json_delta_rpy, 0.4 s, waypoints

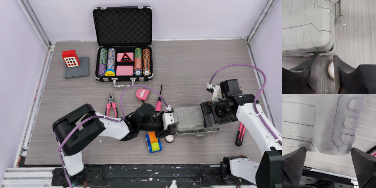R 205 -273 84, 27 13 -95, 25 -97 -6, 79. L 187 -99 58, 8 -92 -39, -100 -8 0, 26. Camera -156 19 971, 49 2 -87, 0 -100 -2

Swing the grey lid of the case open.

{"right": {"position": {"x": 15.3, "y": 0.4, "z": 6.4}, "rotation": {"roll": -0.5, "pitch": 2.0, "yaw": -0.5}, "grip": 0.72}, "left": {"position": {"x": -0.6, "y": -1.4, "z": -8.0}, "rotation": {"roll": 1.5, "pitch": 0.5, "yaw": 0.2}}}
